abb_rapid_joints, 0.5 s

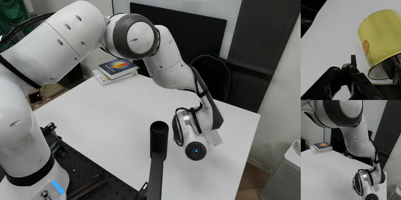R joints -18 63 -16 -102 121 123 83, 605 -255 74, 77 28 -57, -25 -69 -68, 44. Camera -97 -462 809, 66 44 -60, 55 -83 0
MoveAbsJ [-17.7,62.6,-16.2,-102.0,121.4,123.1,82.9], vmax, fine, tool0;
g_MoveTo 43.9;

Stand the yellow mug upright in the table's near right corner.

MoveAbsJ [-17.5,62.0,-16.5,-102.5,121.5,122.9,82.8], vmax, fine, tool0;
